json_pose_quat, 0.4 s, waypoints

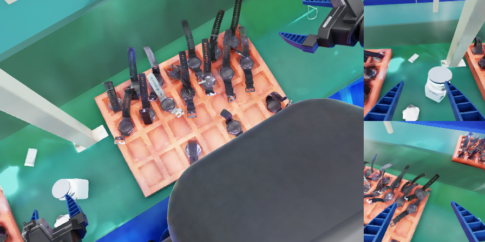R 331 -417 239, 74 31 -60, 37 -93 -1, 102. L 256 310 142, 86 -3 -51, -3 -100 0, 75. Camera 129 26 897, 19 -12 -97, -52 -86 0
{"right": {"position": [0.331, -0.417, 0.239], "rotation": [0.091, -0.878, -0.166, -0.439], "gripper": 0.102}, "left": {"position": [0.256, 0.310, 0.142], "rotation": [0.008, 0.868, -0.013, 0.497], "gripper": 0.075}}

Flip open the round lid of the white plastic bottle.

{"left": {"position": [0.284, 0.316, 0.162], "rotation": [0.009, 0.867, -0.015, 0.499], "gripper": 0.076}}
